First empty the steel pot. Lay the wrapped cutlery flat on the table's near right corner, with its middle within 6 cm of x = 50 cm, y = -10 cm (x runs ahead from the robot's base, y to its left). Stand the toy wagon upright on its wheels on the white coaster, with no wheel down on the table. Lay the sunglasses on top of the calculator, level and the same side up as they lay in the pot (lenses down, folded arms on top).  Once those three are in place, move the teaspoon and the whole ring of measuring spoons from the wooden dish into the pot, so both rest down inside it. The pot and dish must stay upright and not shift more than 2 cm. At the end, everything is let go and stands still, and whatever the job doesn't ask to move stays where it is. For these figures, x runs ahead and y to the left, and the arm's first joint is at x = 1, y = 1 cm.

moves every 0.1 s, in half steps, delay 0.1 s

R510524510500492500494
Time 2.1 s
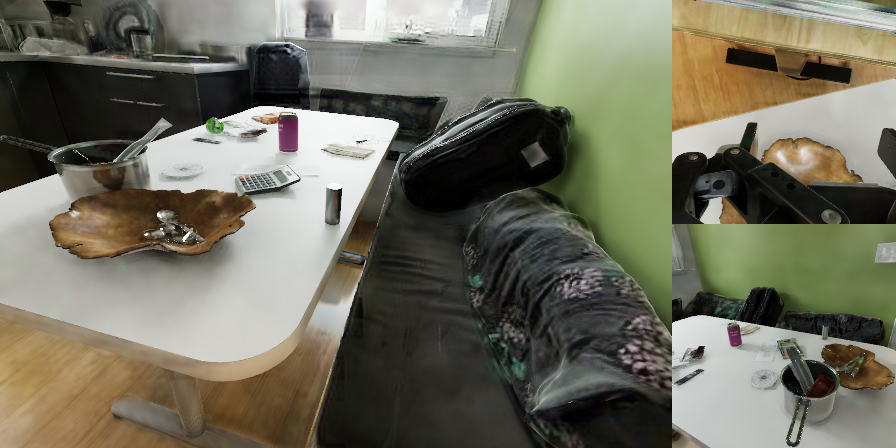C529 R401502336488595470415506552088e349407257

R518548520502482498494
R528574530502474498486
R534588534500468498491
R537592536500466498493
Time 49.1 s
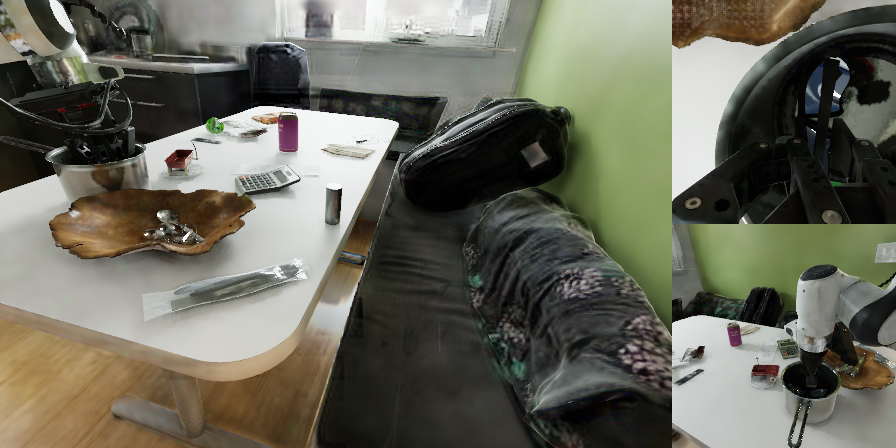C529 R392575414523597499403523495025e378427333

R498514510
R498514510
R500512508
R501510506
R501506504
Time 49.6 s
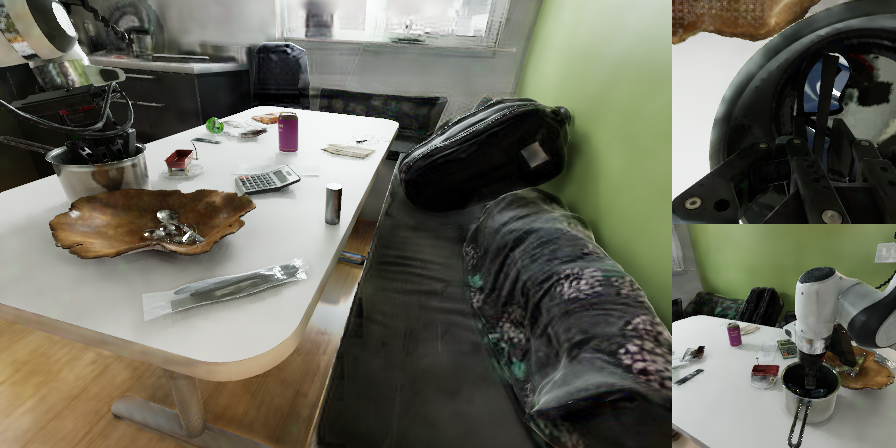C529 R391576415523597499403523495025e378428334

hold
hold
hold
hold
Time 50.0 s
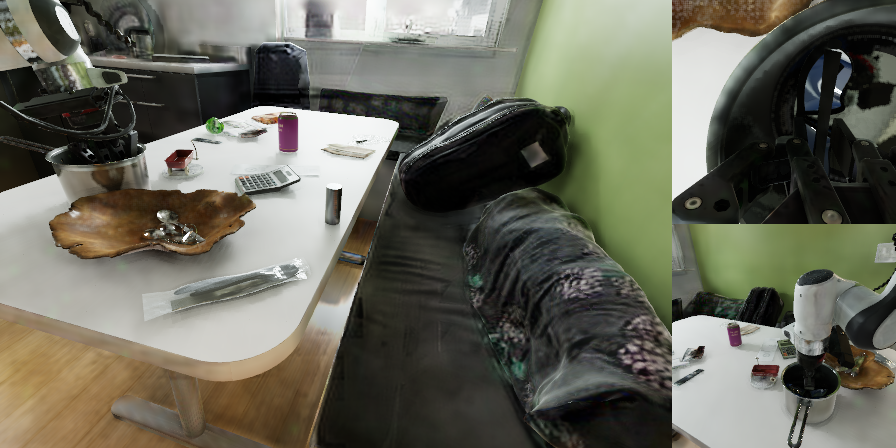C529 R391577415523597499403523495025e378429335

R498496498
R498496498
R498496498
R500498498
R500498498
R500498498
R500498498500500500475
R500498498500500500475
R500498498500500500478
R500498498500500500488
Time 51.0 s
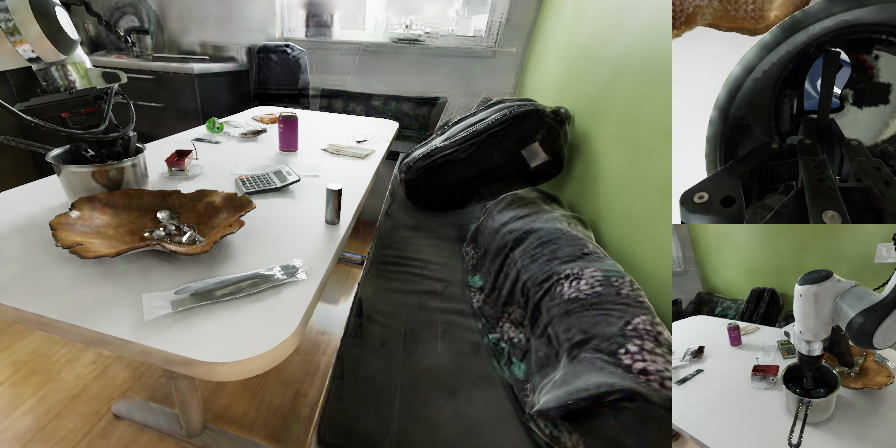C529 R391577415523597499403523495007e378429335

R500498498500500500493
R500498498500500500493
R500498498500500500493
R500498498
R501498496
R500498498
R500498498
R500498498
R501498496
R501498496
R501498496
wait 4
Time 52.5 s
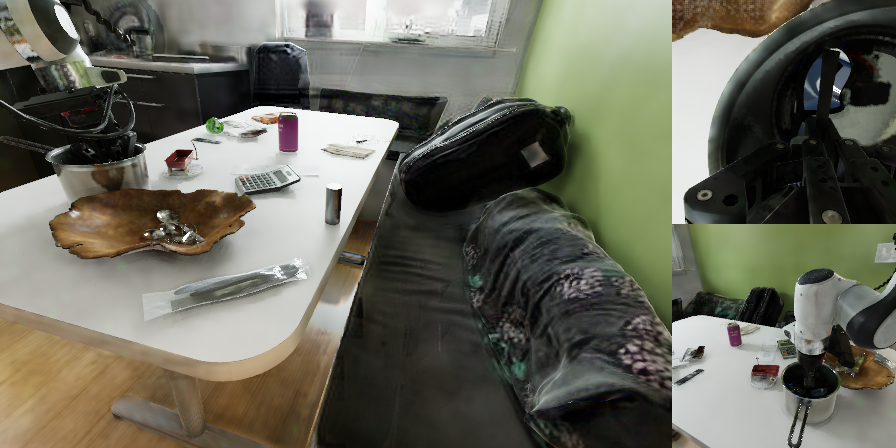C529 R391576415523597499403523495007e378428334

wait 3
R482488496
R467474491
R461436492
R459402490
R468370487
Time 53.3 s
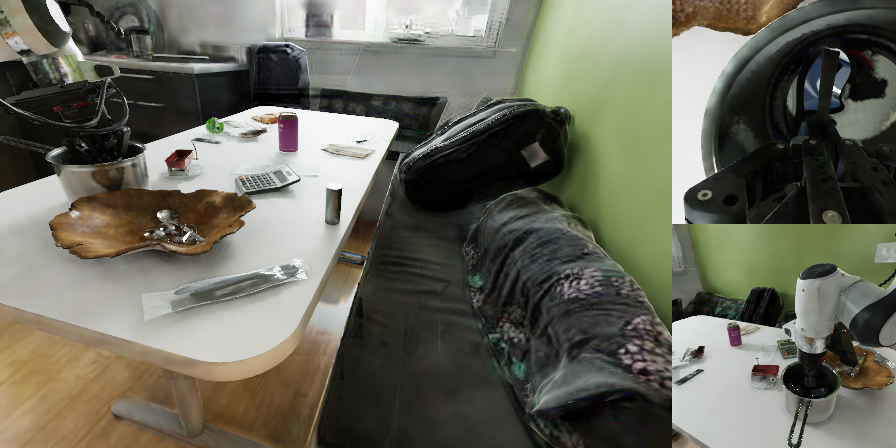C529 R388571416523597501403523494007e377425330

R475350485
R499350487
R522360492494498501493
R551406502494498501493
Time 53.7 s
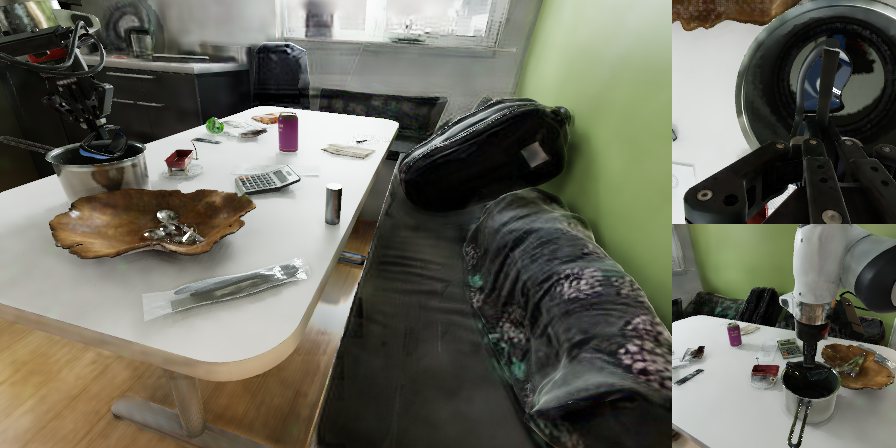C529 R388546417525597502403525496007e374416319

R569452510494498501493
R579488522493498503493
R555506522493498505493
R557512532493498505493
